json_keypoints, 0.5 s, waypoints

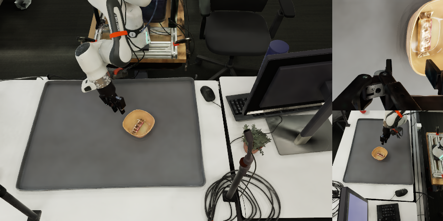R 540 -28 89, 18 31 -93, 50 79 36, 45. Camera 1310 198 1160, -58 0 -81, -1 100 0
{"arm": {"points": [517.9, -65.1, 200.6, 523.7, -53.5, 76.9, 556.0, -2.1, 100.3]}}

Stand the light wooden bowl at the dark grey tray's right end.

{"arm": {"points": [518.6, -26.9, 151.0, 525.8, -16.6, 27.3, 561.5, 33.2, 50.9]}}
